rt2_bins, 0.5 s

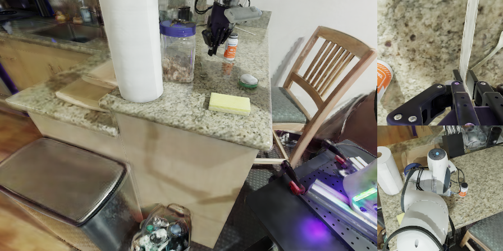R 617 185 64, 17 2 -98, -15 99 0, 13. Camera 25 613 313, 65 -38 -66, -46 -88 5

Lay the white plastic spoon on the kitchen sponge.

0 86 144 129 127 129 158 255
